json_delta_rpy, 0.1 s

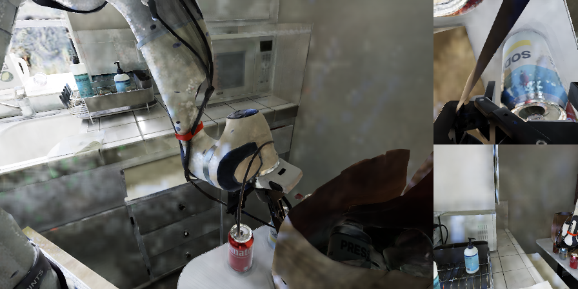R 439 -364 87, 13 -31 -94, 91 41 -1, 82. Camera 1 -410 576, 76 42 -50, 47 -88 -3

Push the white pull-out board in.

{"arm": {"position": {"x": 0.2, "y": -0.1, "z": 0.4}, "grip": 1.00}}
